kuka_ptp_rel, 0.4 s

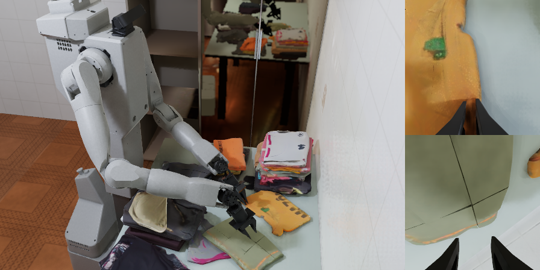R joints -36 -30 41 60 74 22 44, 768 -295 98, 52 4 -86, 57 73 37, 32. L joints 18 1 -31 -63 -14 34 5, 683 -48 24, 68 -21 -70, -57 -75 -33, 9. Camera 962 -1461 1389, -27 78 -56, 94 33 0

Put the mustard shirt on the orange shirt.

R: PTP_REL {A1 -3.48, A2 5.71, A3 2.58, A4 -7.10, A5 2.99, A6 -2.12, A7 0.68}
R: GRIP(33.8)
L: PTP_REL {A1 0.29, A2 1.66, A3 -2.81, A4 -0.40, A5 2.12, A6 -0.55, A7 -1.03}
L: GRIP(0.0)
